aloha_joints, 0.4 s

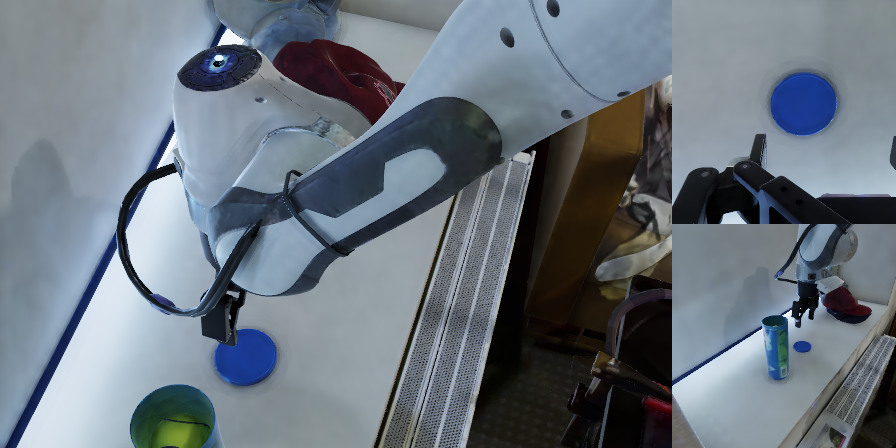R joints 7 25 -5 -112 6 139 -7, 623 32 124, 2 3 -100, -8 100 2, 88. Camera 349 439 848, 24 -60 -77, -93 -37 0
[0.131, 0.440, -0.092, -1.962, 0.099, 2.424, -0.118, 1.00]

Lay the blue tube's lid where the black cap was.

[0.150, 0.449, -0.111, -1.957, 0.073, 2.402, -0.098, 1.00]
